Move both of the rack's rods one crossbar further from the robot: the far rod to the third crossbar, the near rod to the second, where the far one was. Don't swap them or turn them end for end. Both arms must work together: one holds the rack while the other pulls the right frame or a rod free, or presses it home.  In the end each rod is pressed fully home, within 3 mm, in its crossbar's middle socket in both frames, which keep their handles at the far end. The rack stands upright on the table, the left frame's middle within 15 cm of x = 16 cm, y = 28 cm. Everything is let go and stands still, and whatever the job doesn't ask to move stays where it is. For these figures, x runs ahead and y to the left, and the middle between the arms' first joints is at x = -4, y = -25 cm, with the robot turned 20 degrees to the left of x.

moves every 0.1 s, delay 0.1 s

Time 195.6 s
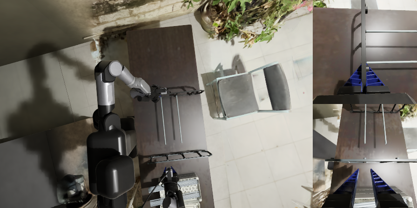C586 R520806157494583555599500512038e477733076 L507827288550587501510495401009e437715311

R501500495
R501500496
R501501494e497505499
R501502493e496506498
R501502494
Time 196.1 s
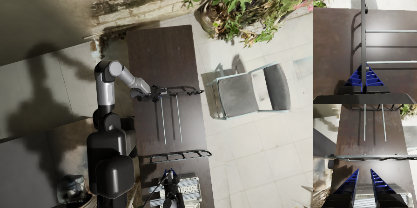C586 R520807154494584555599500511038e476733075 L507827288550587501510495401009e437715311

R501501496
R500500498
R500500499
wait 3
R500506503
R499512506
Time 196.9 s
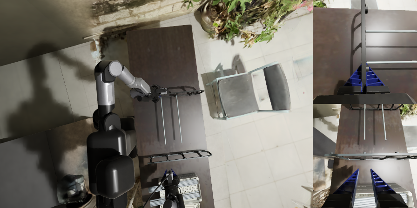C586 R520807153495584555599499511038e475735075 L507827288550587501510495401009e437715311

R497522513
R497529518499500501500
R497520513
R498517511500499501493e504519507
R500519512500500500493e504521508
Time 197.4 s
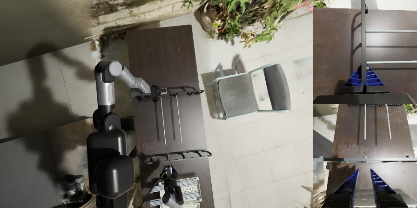C586 R520818159494584554599500511037e478742078 L507827288550587501510495401009e437715311

R497517512
R498514509
R498514508
R498512507
R498509506
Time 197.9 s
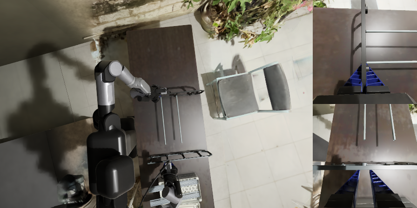C586 R519825164494584554599500511032e480749081 L507827288550587501510495401009e437715311

R499508505
R499506504
R499506504500500500495
R499506504500500500495
R498507504
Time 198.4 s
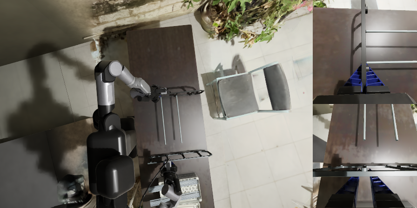C586 R519828166494584554599500511029e481751082 L507827288550587501510495401009e437715311

R499506503
R499503502500500501473
R499501501500500501473
R499501501500500500487
R499501501500500500490
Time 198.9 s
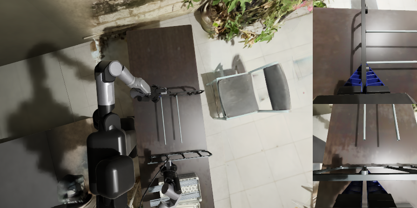C586 R519830167494584554599500511011e481752083 L507827288550587501510495401009e437715311

R499501501500500500490
R499501501500500500490
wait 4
R499499503
R499499506
R497497517
R496495526
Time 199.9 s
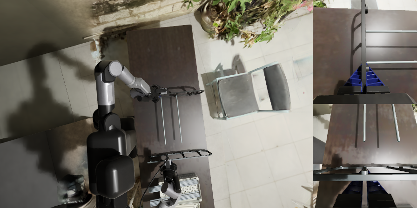C586 R519830169494584554599500510011e482753084 L507827288550587501510495401009e437715311

R495495529
R498496525501500499490
R498497520
R499497515
R500498513
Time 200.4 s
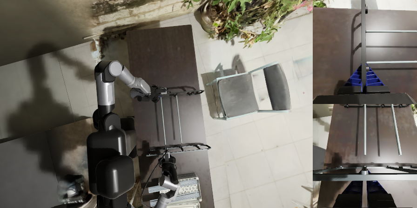C586 R517828181494584554599500510011e487756090 L507827288550587501510495401009e437715311

R500498511
R500499508
R501499506
R501499506
R501499505
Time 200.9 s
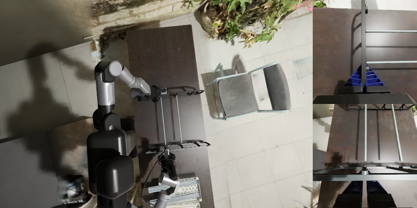C586 R516828186494584554599500510011e489758093 L507827288550587501510495401009e437715311

R501499505
R501499505
R501499503
R502499501
R502499500
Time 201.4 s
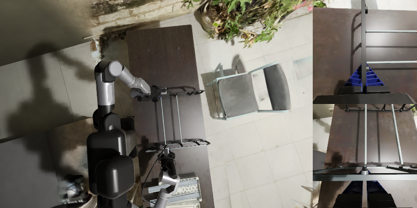C586 R516828188494584554599500510011e490759095 L507827288550587501510495401009e437715311

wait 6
R502499503
R502498506
R501499505
R500500503
R499500503
R499500503
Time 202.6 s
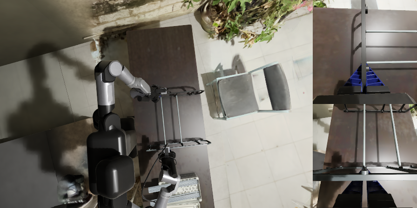C586 R517827190495584554599500510011e491759096 L507827288550587501510495401009e437715311

hold
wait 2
R499501501
R499501503
R499500504
R499500505
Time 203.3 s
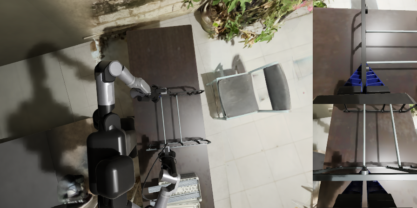C586 R517827191495584554599500510011e491759097 L507827289550587501510495401009e437715311

R499500504
R499499502
R499499502
R499499502
R499499502
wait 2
R500499496
R500499492
R502500493
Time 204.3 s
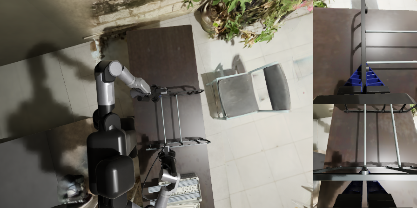C586 R516827191494584554599500511011e492759097 L507827289550587501510495401009e437715311

R502501493
R503501491 L500500502
R503501490
R503500493
R502500497
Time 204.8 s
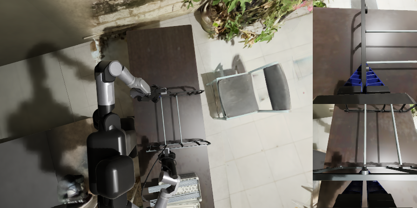C586 R516827188494584554599500511011e490758095 L507827288550587501510495401009e437715311

R502500501
hold
R501501499
R502501497
R502501497
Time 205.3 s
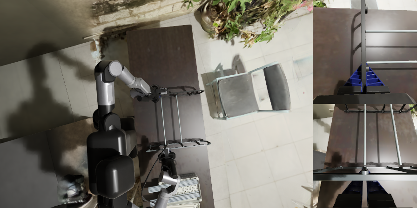C586 R516827189494583555599500511011e490758095 L507827288550587501510495401009e437715311

R501502497
R501502497
R501501498
R501501498
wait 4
R499500502
R499499505
R498499506
R499499506
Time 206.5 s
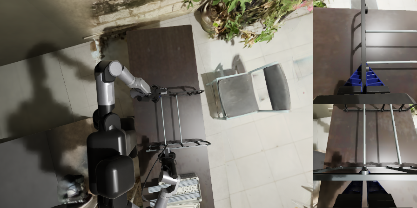C586 R517827189495584554600500510011e491759095 L507827289550587501510495401009e437715311

R499500504
R499499502
hold
hold
R499499503
R499500504
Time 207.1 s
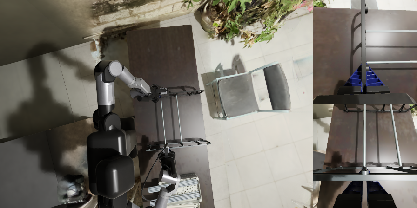C586 R516827190495584554600500510011e491759096 L507827289550587501510495401009e437715311

R499500505
R499500505
R500500503
hold
hold
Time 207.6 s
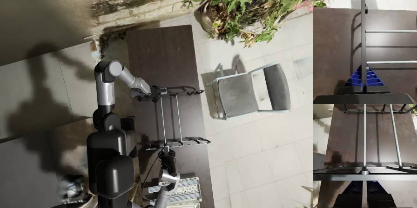C586 R516827192495584554599500510011e492759097 L507827289550587501510495401009e437715311

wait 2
R499500502 L500500499
R499499503 L501500498
R500499504 L501500497
R500499504 L501500495
R500499504 L501500494
R500499505 L501499493
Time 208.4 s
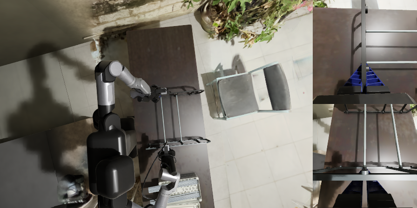C586 R516827193494584554599500510011e492760099 L507827289550587502510496401009e437715312

R500499506 L501499492
R500498507 L501499490
R500497507 L501500489
R500497508 L502500488
R500497508 L502499487
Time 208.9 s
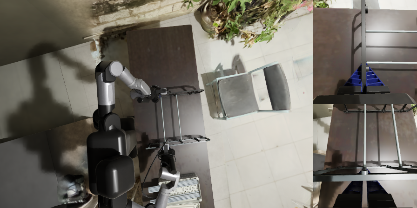C586 R516827194494585553599500510011e493760100 L507827289550587504512498401009e438715312

R500496508 L501499486
R500496507 L501499486497502499492
R500496506 L501499486497502499492
R500497504 L500500488497502500492
R501497502 L499500491497502500492
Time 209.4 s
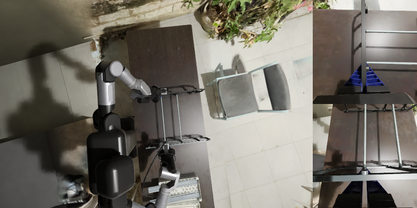C586 R516828195494585553599500510011e493760100 L507827289550586505512498401009e438715312

R501497500 L499500493497502500492
R501497499 L500500496
R501498499 L500500497
R501498499 L499500500
R501499498 L499500502
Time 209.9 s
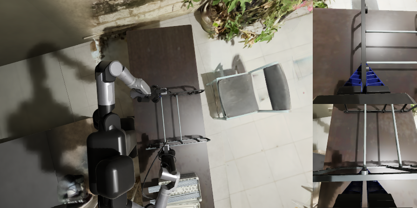C586 R516828193494584553599500510011e493760099 L507827288550586502511496401009e437715312

R501499498
hold
hold
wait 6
R500500500499501500490
R500500499
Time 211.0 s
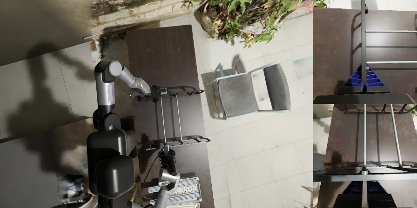C586 R516827193495584554600500510011e492759098 L507827289550586501510495401009e437715311

R500500497497500500490
R500500497497500499490
hold
R499501499498500500490
R500501500 L500500499
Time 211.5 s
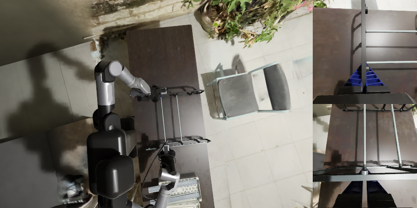C586 R516827192495585552600499510011e493759099 L507827289550586501510495401009e437715311

R500500503 L500500498
R499500504 L500500496
R499500504 L501500494
R499500505 L501500493
R500499506 L501500492
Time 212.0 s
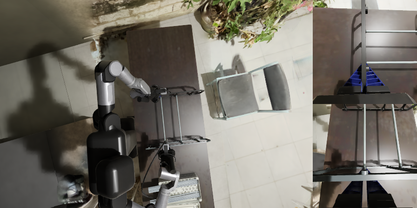C586 R516827193495586551600500510011e494759100 L507827288550587502511496401009e437715312

R500498506 L502500491
R500498507 L502499489
R500498508 L501499487
R500497509 L502499485
R500497509 L502499483498502499492
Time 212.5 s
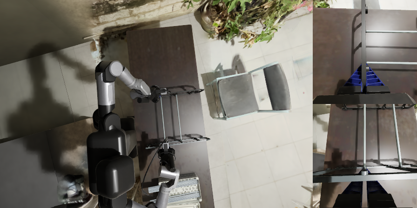C586 R516827194495587550600500510011e494759102 L507827289550587505512498401009e438715312

R499496509 L502499483497502499492
R498496508 L501500483497502500492
R498497508 L501500483497503500492
R498497505 L501500486497503500492
R499497502 L501500490496503500492
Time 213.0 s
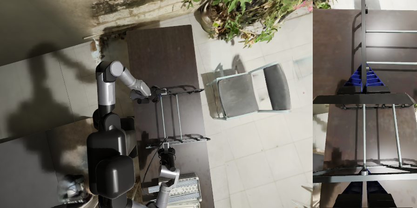C586 R516827195496587549600500509011e495759102 L507827289550586506513499401009e438716312

R499498500 L501499492496502499492
R500498500 L501499495
R500498499 L500500497
L500500497
R500499499 L500500499
